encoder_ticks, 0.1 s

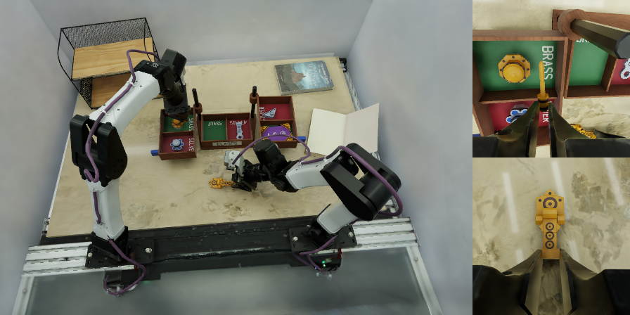R joints 38 86 23 23 -33 -26, 200 -48 31, 16 82 -55, 98 -19 0, 22. L joints -25 120 109 -60 -2 -27, 407 103 131, 31 -11 -95, 3 -99 13, 11. Camera -166 -35 902, 47 -3 -88, -8 -100 -1
2478,3025,2310,2306,1671,1756,22,1763,3410,3289,1370,2023,1737,11

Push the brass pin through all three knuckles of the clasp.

2506,2958,2293,2288,1718,1732,0,1763,3410,3289,1370,2023,1737,0
